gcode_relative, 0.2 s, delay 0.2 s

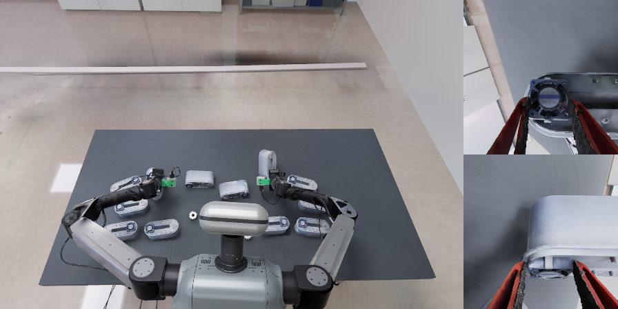R 576 -195 91, 70 11 -71, 70 9 71, 38. L 507 373 149, 69 8 -72, -73 10 -68, 38. Camera -129 7 1303, 57 1 -82, 5 -100 2

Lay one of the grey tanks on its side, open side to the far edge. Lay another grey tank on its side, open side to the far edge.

T1 G91 G1 X0.0 Y5.8 Z-2.4 A6.7 B0.1 C-5.5 S0.0
T2 G91 G1 X0.0 Y-5.7 Z-5.5 A5.5 B1.8 C-6.2 S0.0
